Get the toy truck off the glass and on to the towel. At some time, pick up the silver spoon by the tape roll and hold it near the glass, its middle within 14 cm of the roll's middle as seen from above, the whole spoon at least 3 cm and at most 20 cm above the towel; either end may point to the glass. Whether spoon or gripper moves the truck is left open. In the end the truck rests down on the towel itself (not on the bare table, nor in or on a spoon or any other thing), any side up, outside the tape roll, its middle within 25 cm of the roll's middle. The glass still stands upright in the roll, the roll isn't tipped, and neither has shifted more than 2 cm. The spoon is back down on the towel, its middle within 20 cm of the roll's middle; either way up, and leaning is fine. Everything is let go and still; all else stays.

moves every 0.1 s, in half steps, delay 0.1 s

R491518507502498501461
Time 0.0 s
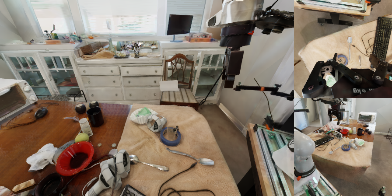C532 R565545340508599486459490409088e672464310

R481536512504494501461
R467560522505490504463
R458576530507486505473
R454586535507484505483
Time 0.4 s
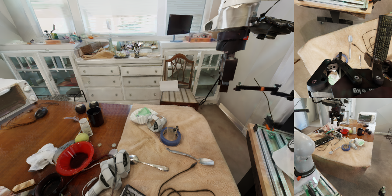C532 R562550341507599486460490409061e670463311

R465564526508488503493
R465564526508488503500
R462566529509486503500
R457574532509484505500
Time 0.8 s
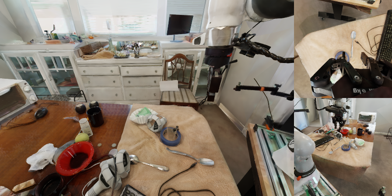C532 R557561345506599489465492407049e662462314

R466560524508486503500
R465564526508486503500
R460568528507484505500
R455576533509484505500
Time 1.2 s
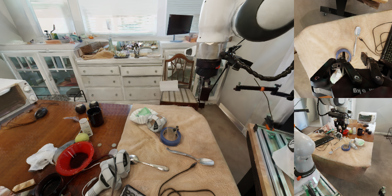C532 R552570349505600492470494405049e655461317

R465562526507486505500
R465566528508486503500
R462568529509484505500
R456576533509482505500
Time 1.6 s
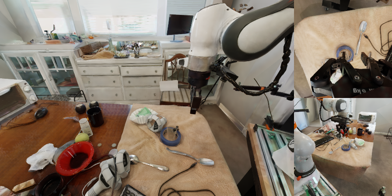C532 R547580352503600495476496403049e646461321

R465560528507486505500
R468568525506488502500
R470568524506490502500
R472568526506490502500
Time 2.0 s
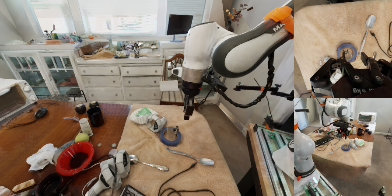C532 R542591354501600498481498402049e637462324

R472564524506492502500
R477544522504494501500
R483536519503494503500
R485528518
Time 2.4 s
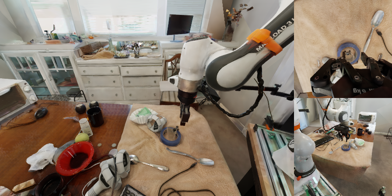C532 R540600356501600499483499401049e630464327

R490526518
R491524518
R494522517
R494520517
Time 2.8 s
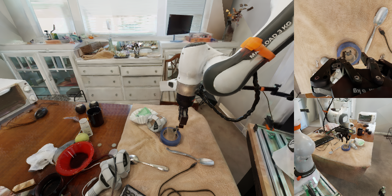C532 R539604356500600499484499401049e626465328

R494520517
R494520517
R494514517
R496508518
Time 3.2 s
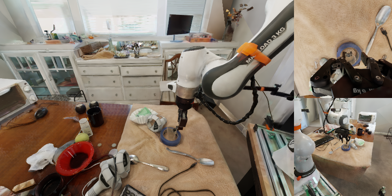C532 R539607356500600499484499401049e624465329

R496504518
R494500517
R494498517
R495498515
